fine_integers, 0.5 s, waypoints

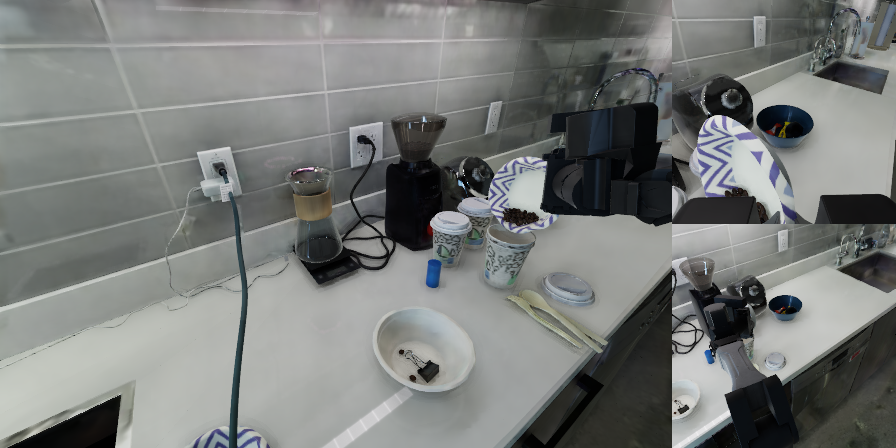R 472 35 210, 87 -44 -22, -43 -90 10, 9. Camera 21 417 433, 88 4 -47, 0 -100 -7
47188,3478,21020,21799,-4025,16993,857

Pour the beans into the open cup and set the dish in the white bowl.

46259,3452,21755,20553,-3428,17357,0
